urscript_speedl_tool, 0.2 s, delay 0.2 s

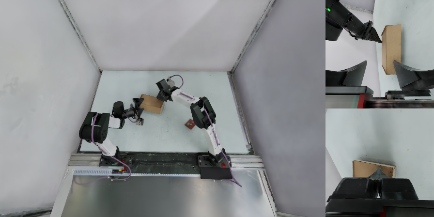R -34 916 622, -22 78 59, 86 43 -26, 0. L -150 882 538, 85 24 47, -10 95 -30, 88. Camera 985, -1 87 50, 100 1 0

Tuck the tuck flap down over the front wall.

speedl(in_tool([0.000, 0.000, 0.000, 0.00, 0.00, 0.00]), a=5) # right
rq_move(255) # right
speedl(in_tool([-0.029, 0.026, 0.035, -0.07, -0.02, -0.10]), a=5) # left
rq_move(1) # left
